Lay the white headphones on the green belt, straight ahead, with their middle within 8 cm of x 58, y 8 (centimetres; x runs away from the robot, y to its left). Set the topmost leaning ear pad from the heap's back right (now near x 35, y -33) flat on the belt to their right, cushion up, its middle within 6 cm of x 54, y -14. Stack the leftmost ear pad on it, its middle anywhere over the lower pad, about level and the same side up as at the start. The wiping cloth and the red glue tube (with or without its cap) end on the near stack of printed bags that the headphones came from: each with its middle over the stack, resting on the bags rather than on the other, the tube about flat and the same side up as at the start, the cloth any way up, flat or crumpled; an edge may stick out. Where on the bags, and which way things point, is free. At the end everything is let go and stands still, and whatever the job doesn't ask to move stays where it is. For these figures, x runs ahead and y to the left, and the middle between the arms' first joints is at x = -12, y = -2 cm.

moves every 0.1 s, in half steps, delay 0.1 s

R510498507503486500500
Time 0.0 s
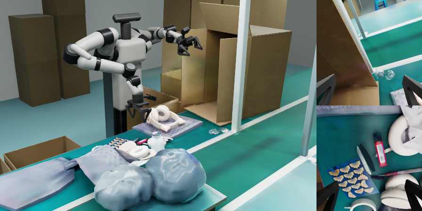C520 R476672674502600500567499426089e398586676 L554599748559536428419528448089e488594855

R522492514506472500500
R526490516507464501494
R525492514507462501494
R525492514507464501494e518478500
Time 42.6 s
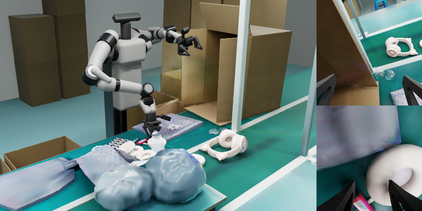C520 R493699672508599485547483413045e421612671 L554599748559536428419528448089e488594855

R508504497500500497460
R507500498500500497460
R504500498501500499469
R504500498500500500478
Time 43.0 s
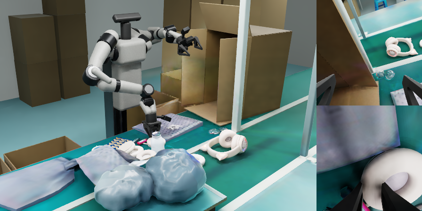C520 R494700672508598485547483413023e421612671 L554599748559536428419528448089e488594855

R504500498500500500478
R503500497499500499478
R503488500
R500476500
R504454501
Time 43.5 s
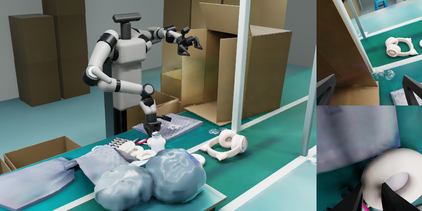C520 R494699673508598485547483414023e421612671 L554599748559536428419528448089e488594855

R506438503
R516422506
R520416510e515450492
R515446508e512464495
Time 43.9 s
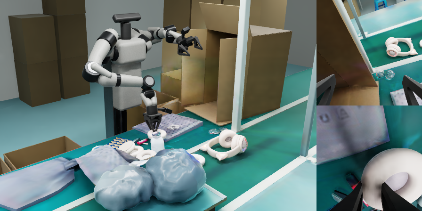C520 R495688674508599486547484413023e421607670 L554599748559536428419528448089e488594855

R511476497
hold
hold
hold
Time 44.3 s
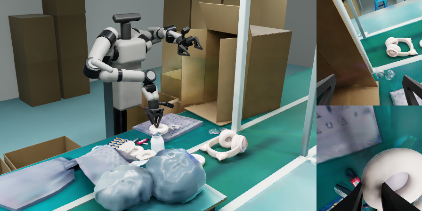C520 R497682674509598485547482413023e423601670 L554599748559536428419528448089e488594855

R518496486500492500490
R535494473500482500490
R553486453499476499490
R559480446497474497490
R559484449497474500490
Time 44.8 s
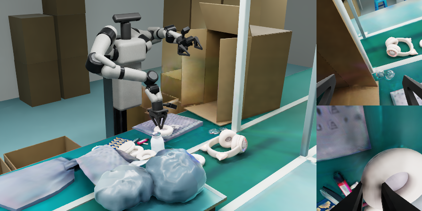C520 R504682669510599487557483420023e427596670 L554599748559536428419528448089e488594855

R554488449497480500490
R554490446499486499490
R551492443500488500490
R533496460500492500490
